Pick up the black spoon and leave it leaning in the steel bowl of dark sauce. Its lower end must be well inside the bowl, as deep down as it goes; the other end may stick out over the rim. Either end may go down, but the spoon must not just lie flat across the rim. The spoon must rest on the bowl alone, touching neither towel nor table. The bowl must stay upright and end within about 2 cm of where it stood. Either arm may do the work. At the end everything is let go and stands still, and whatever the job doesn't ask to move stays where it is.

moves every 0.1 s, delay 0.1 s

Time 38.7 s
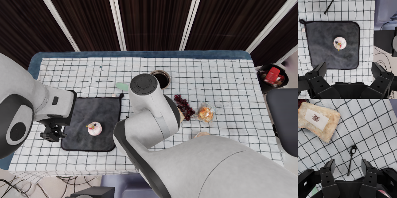C567 R494673298501600501449501414052e542543212 L429634285500600498496498400085e426550167

R471548510498509501500
R473546509499509501500
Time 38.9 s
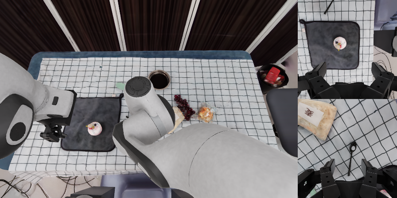C567 R491679299501600501445501416052e541545220 L429634285500600498496498400085e426550167

R479536508499507501500
R484532507499505501500
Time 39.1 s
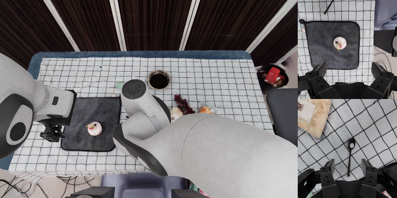C567 R487685300500600500442501419052e540547227 L429634285500600498496498400085e426550167

R489528507
R492526507
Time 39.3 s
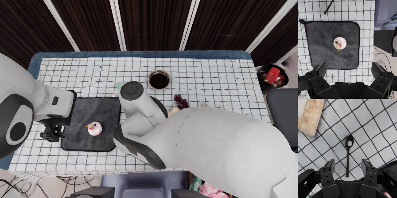C567 R485689300500600500440499420052e540549231 L429634285500600498496498400085e426550167

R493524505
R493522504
